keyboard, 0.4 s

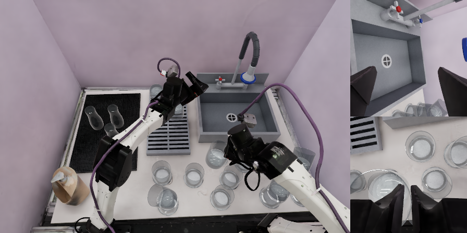R 204 697 339, -5 74 67, 98 17 -11, 9. L 107 681 614, 55 26 79, 57 -81 -12, 85. Camera 934, 1 82 57, 100 -1 0

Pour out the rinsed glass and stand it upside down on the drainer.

R> d9 f4 w45 i2 e2 j3 x9 L> d7 f1 w1 k5 e1 l7
